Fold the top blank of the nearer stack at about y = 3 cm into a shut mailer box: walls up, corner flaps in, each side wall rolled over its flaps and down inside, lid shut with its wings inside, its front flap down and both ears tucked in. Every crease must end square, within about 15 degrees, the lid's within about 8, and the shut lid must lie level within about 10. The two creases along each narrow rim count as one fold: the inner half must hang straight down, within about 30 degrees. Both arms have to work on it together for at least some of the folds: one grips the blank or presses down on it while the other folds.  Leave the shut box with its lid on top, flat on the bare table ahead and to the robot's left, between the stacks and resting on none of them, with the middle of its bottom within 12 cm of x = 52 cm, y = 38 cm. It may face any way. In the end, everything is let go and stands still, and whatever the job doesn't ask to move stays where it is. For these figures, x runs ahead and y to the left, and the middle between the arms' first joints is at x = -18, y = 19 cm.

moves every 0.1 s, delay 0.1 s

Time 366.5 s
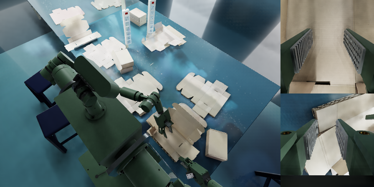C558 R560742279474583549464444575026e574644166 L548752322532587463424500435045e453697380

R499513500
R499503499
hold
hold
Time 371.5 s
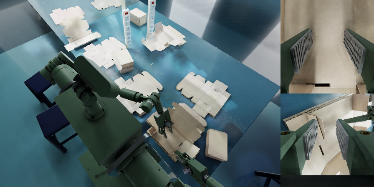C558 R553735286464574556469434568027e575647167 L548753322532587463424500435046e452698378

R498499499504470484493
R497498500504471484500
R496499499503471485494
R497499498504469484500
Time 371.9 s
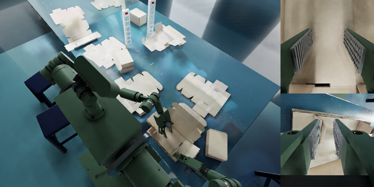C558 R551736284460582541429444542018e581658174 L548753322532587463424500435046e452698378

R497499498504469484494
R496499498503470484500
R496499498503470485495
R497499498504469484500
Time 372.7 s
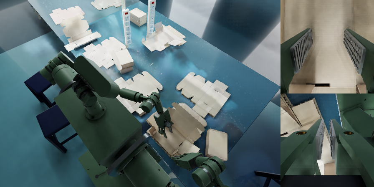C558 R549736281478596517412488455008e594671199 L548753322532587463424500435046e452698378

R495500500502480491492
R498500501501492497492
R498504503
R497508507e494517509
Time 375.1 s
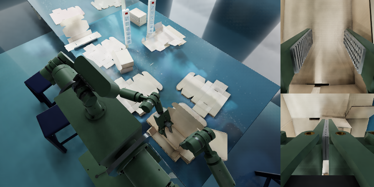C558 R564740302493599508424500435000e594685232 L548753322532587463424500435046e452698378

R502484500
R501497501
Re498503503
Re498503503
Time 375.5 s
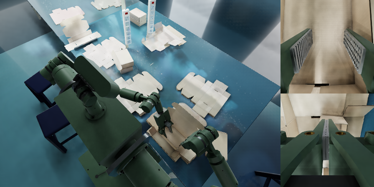C558 R564735301493599508424500435000e595684233 L548753322532587463424500435046e452698378

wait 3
L500500500
R488501489504499504500
R477503478509499508500
R480504478508499507500
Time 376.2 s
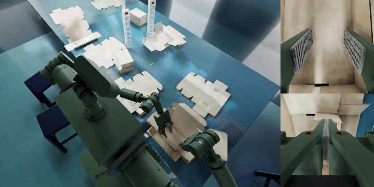C558 R560736299488598513425500434000e593686228 L548753322532587463424500435046e452698378

R484504480506499506500
R491507489503500503500
R497511493
R497513495 L500499500
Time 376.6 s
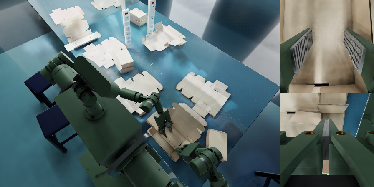C558 R555738292482596521426500433000e589689211 L548753322532587463424500435046e452698378

R497514495
R498513494
R498512494
R502511492
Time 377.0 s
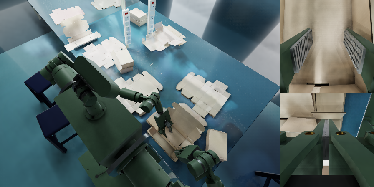C558 R554744290482596521426500433000e587690206 L548753322532587463424500435046e452698378

R506510491
R507511492
R506512494
R503510495e493504492
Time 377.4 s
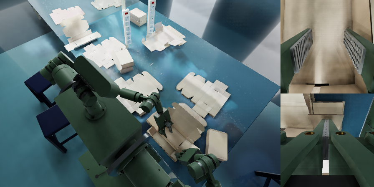C558 R556748287482596521426500433000e584689201 L548753322532587463424500435046e452698378

R502509496e493505495 L500501500
R501509498
R501508499
R500504499
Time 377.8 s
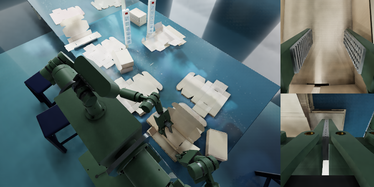C558 R557752286482596520426500433000e582690198 L548753322532587463424500435046e452698378

hold
R502485498
R504470496
R504481499
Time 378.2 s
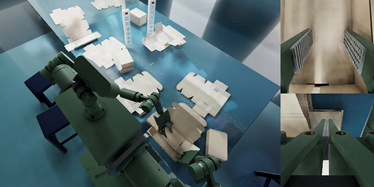C558 R557748285481596520426499433000e583689198 L548753322532587463424500435046e452698378

R502496501
hold
hold
R521494507508501508500
R543489515517501516500
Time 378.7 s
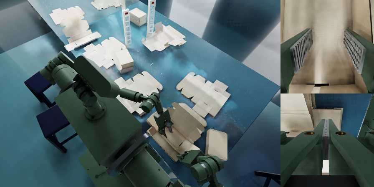C558 R559745286479595523426500433000e583688197 L548753322532587463424500435046e452698378

R551489513518502517500
R552489514518503517500
R545496519512502512500
R537504522506500506500
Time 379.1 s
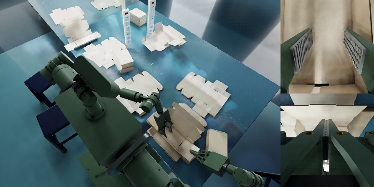C558 R580741292459578547425500434000e580684188 L548753322532587463424500435046e452698378

R532508525504500502500
R530511527
R519507518
R509503509
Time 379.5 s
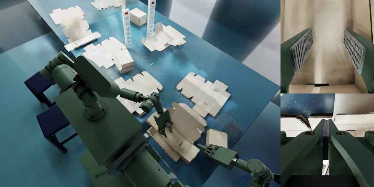C558 R594744302456574550425500434000e585688200 L548753322532587463424500435046e452698378

R500503506
R494502506
R490503507
R488503508
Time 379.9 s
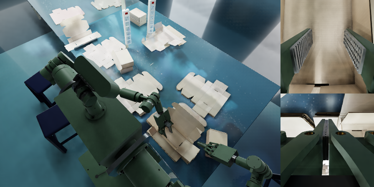C558 R594745305456574551425500434000e586689203 L548753322532587463424500435046e452698378

R487503508
R488504508
R489503503
R490502498
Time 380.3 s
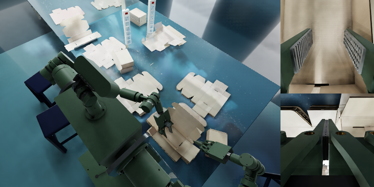C558 R588747309456574550425500434000e585691203 L548753322532587463424500435046e452698378

R490502493
R490501489e497495486
R489501490e498494486
R488501491
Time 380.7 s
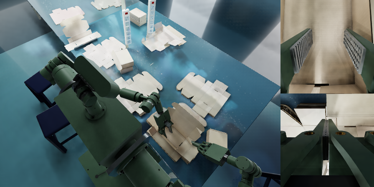C558 R584747306456574551425500434000e583690199 L548753322532587463424500435046e452698378

R486501493
R485501496
R485500499
R485500501
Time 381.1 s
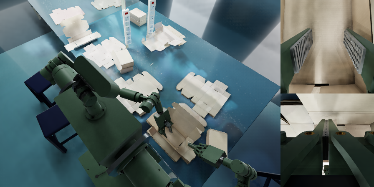C558 R578747304456574550425500434000e581690195 L548753322532587463424500435046e452698378

R486501503
R486501505
R492500503
R498500501
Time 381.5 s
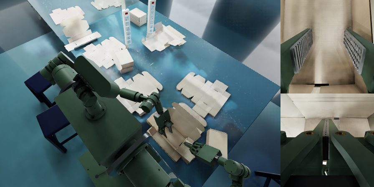C558 R573747305456574550425500434000e580690194 L548753322532587463424500435046e452698378

R506490494
R512481487
R517484481
R519489476499501498500
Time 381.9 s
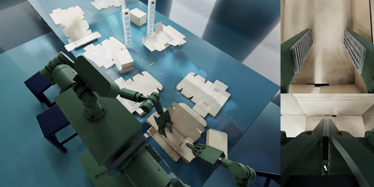C558 R575743301456574550425500434000e580688191 L548753322532587463424500435046e452698378

R521498469499502497500
R523505463500502497500
R524508461499502497500
R524508462498502497500
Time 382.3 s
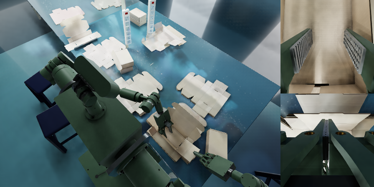C558 R585742287460576551424503436000e578681182 L548753322532587463424500435046e452698378

R513504478 L500500500
R502501495
hold
hold
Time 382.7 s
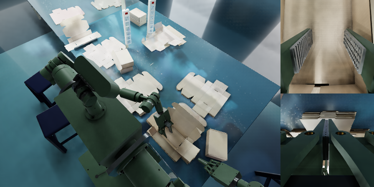C558 R589744280462578550423503437000e576678178 L548753322532587463424500435046e452698378

R499511503501499499500
R497522505
R496516503
R498507501
R496502505
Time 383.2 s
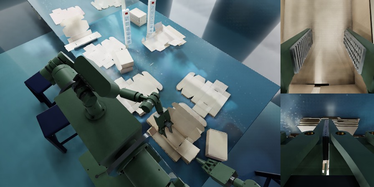C558 R588749281463578551423505436000e575680178 L548753322532587463424500435046e452698378

R492501509
R494500506
R498500501
R498492502499500498500
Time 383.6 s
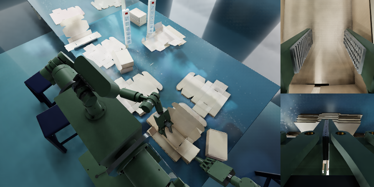C558 R586750283462578551423505436000e575681179 L548753322532587463424500435046e452698378

R496483505498500497500
R495481506498501497500
R494482507498501497500
R492483509497500496500
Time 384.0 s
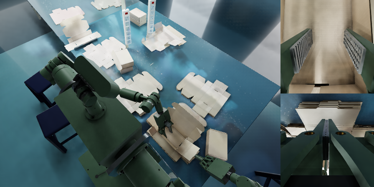C558 R584743286466580549423506437000e577679179 L548753322532587463424500435046e452698378

R492483510497500496500
R491484511498500497500
R490486512498500497500
R489487512498500496500
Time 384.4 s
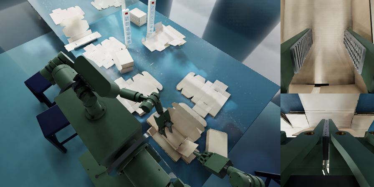C558 R580736290470584545423507437000e580679183 L548753322532587463424500435046e452698378

R488488513498501496500
R488490512497501497500
R489490511498500497500
R497487504
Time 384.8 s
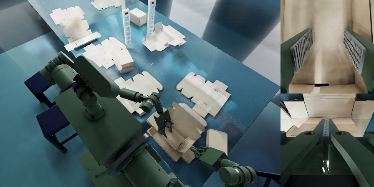C558 R576732295475587542422508438000e584680189 L548753322532587463424500435046e452698378

R504486495
R504492496
R501498499
hold
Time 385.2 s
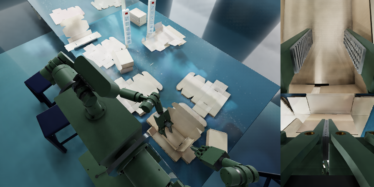C558 R576728294476588542423509437000e586679190 L548753322532587463424500435046e452698378

hold
R497497505
R494494511499500500500
R494498510
R495503508
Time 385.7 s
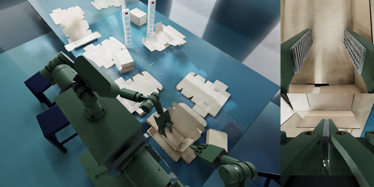C558 R574726297476588541423508437000e587680194 L548753322532587463424500435046e452698378

R494502507499500500500
R493499507499500499500
R493498508499499499500
R493499508499500499500
